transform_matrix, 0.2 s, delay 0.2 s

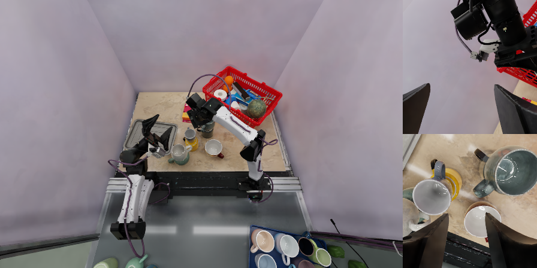R 298 26 246, 43 21 -88, 47 -88 1, 52. L 205 187 395, 54 -76 35, -18 -51 -84, 87. Camera -164 18 969, 48 0 -88, -1 -100 0
right matrix: 0.772 0.466 0.432 0.298 0.413 -0.885 0.215 0.026 0.482 0.013 -0.876 0.246; gripper: 0.052
left matrix: -0.819 -0.182 0.544 0.205 -0.392 -0.515 -0.763 0.187 0.419 -0.838 0.350 0.395; gripper: 0.087

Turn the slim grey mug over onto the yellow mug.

right matrix: 0.781 0.481 0.398 0.289 0.432 -0.877 0.210 0.019 0.450 0.008 -0.893 0.244
left matrix: -0.819 -0.182 0.544 0.205 -0.392 -0.515 -0.762 0.187 0.419 -0.838 0.351 0.395
